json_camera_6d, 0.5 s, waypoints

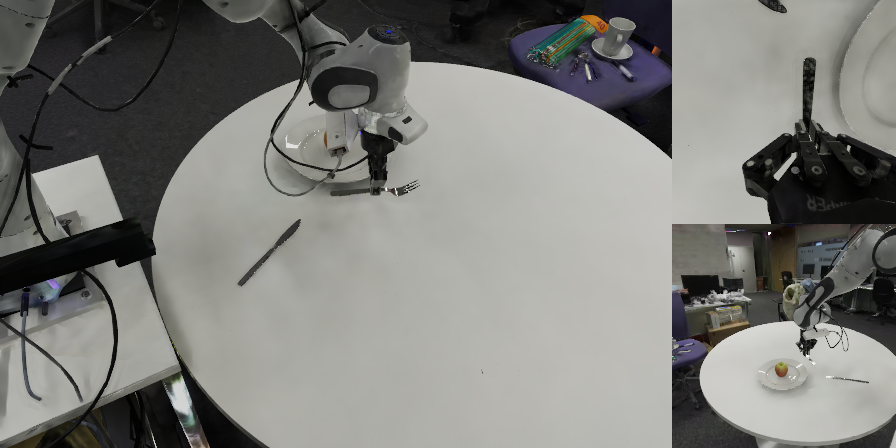R 82 -76 1159, 0 70 72, -4 -72 70, 11. Camera 852, 0 -68 -73
{"arm": {"position": [0.082, -0.076, 1.159], "rotation": [-0.999, 0.024, -0.030, -0.038, -0.716, 0.697], "gripper": 0.011}}

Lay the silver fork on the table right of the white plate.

{"arm": {"position": [0.089, -0.071, 1.191], "rotation": [-0.892, 0.329, -0.310, -0.452, -0.651, 0.609], "gripper": 0.000}}
